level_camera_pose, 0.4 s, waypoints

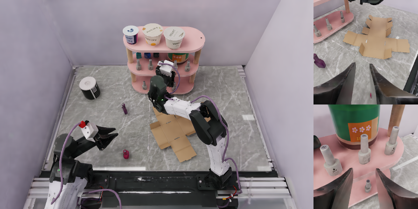R 68 729 670, 45 -5 89, 89 -1 -45, 41. L -185 741 345, 82 1 57, 58 -1 -82, 25. Camera 966, 0 84 54, 100 0 0
R517682418545495589589499455041 L454685336582501557558499418025

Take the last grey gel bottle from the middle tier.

R523687430544496590590500456040 L454685336582501558558499418026
